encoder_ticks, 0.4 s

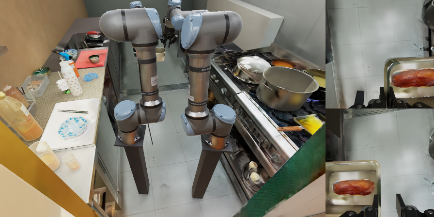R joints 104 -77 86 -117 -85 6, 602 67 306, 28 16 -95, 18 -98 -12, 28. L joints -76 -101 -89 -81 84 3, 587 228 263, 2 -11 -99, 18 -98 11, 8. Camera -593 0 800, 72 7 -69, 7 -100 -2
3234,1171,3026,716,1081,2112,28,1182,902,1039,1126,3001,2084,8

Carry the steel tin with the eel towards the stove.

3234,1171,3026,716,1081,2112,28,1162,896,1051,1122,3000,2064,0
